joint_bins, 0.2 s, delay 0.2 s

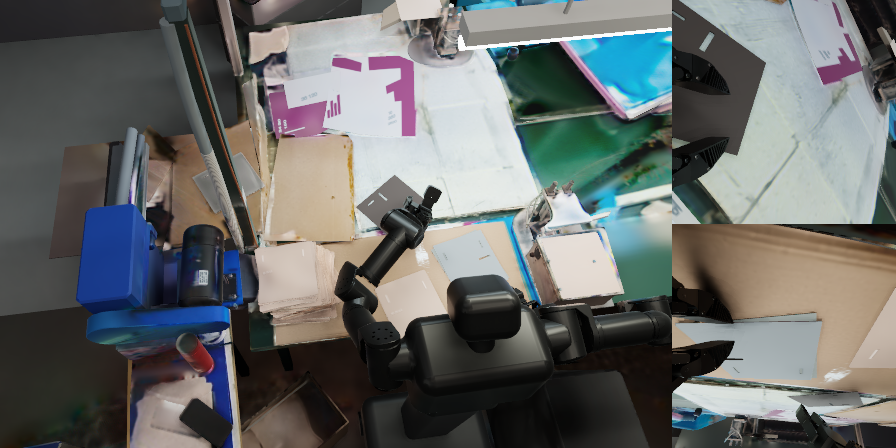R joints -15 -83 85 -156 35 66 -3, 294 -228 29, 77 19 -61, 59 15 79, 20. L joints -53 10 -51 -82 48 60 30, 634 -33 55, 73 -22 -65, -48 -84 -25, 50. Camera -310 390 1715, 47 -6 -88, -13 -99 0

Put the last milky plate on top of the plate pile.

128 128 128 128 128 128 128 54 124 134 123 125 142 125 136 135
